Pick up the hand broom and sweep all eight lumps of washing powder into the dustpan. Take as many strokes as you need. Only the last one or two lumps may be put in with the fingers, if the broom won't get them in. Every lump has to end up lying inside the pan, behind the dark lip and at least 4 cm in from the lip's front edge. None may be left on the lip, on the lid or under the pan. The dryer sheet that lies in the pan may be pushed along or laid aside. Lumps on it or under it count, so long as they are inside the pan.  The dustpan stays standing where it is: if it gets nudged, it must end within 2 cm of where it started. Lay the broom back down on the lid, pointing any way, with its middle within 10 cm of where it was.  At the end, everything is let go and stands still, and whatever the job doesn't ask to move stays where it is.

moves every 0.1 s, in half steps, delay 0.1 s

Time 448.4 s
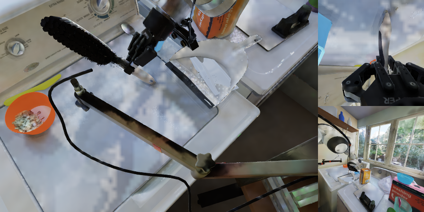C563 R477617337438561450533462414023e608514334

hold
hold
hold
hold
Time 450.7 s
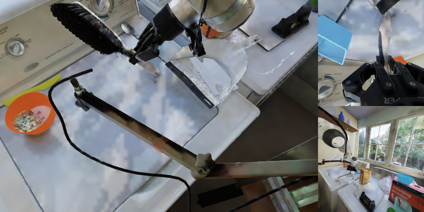C563 R480617347430569482503478402023e610507329

R484498496
R482498496
R481500497
R481502497
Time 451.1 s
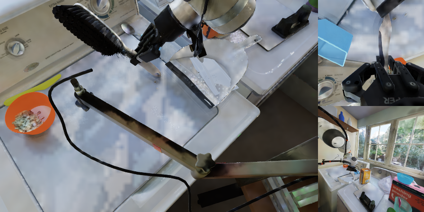C563 R481617347431570483503479402023e610507329

R481502497495502503490
R478500496495502503490
R478498496495500503490
R479496497
R479496497
R478496496
R479496497
R479496497
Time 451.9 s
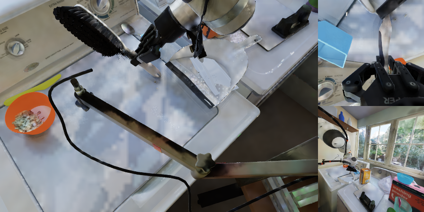C563 R481618347431570483502478402023e610507329

R483498498
R489498499
R496498499
hold
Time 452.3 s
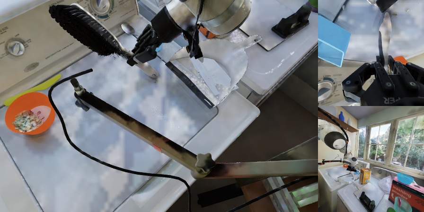C563 R479618346429569482503477403023e609508330

hold
hold
hold
hold
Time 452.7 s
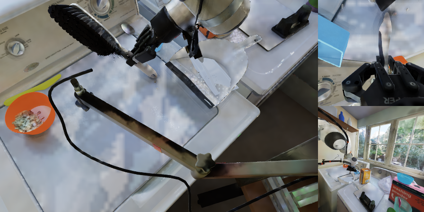C563 R478618346429568481503476403023e609509330

hold
hold
hold
hold
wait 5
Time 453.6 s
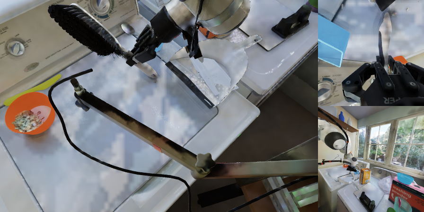C563 R478618346429568481503476403023e609509330

R503500497
R503502495
R503502489
R502502483
R502502477
R503502472
R504502470
R504502470
R506502476
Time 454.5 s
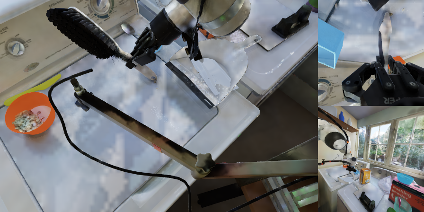C563 R478618343430568480504476403023e609509330

R506502482
R505498488502506499490
R505496495502506499490
R504486499502506499490
